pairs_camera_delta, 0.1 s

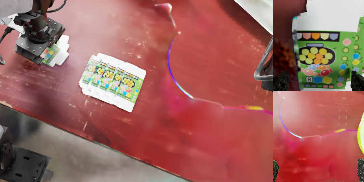R 270 -20 477, 0 -11 99, 95 31 3, 94. L -249 -108 736, -16 33 93, 45 -81 37, 75. Camera 705, 15 -34 -93

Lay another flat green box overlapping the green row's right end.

R: position x=+0 y=+0 z=+0 | L: position x=+1 y=-1 z=-3 rotation rx=+0.5 ry=+0.6 rz=-0.1 grip=+1
